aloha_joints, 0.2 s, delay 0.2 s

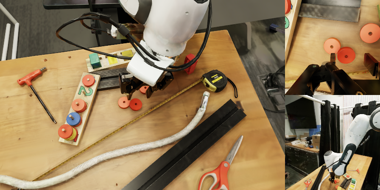R joints 15 35 -4 -116 -26 150 21, 586 82 50, 6 -26 -96, -23 93 -27, 49. Camera 869 92 601, -46 0 -89, 0 100 0
[0.268, 0.617, -0.073, -2.028, -0.462, 2.617, 0.362, 0.61]

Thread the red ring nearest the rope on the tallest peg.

[0.271, 0.635, -0.076, -2.005, -0.461, 2.612, 0.361, 0.62]
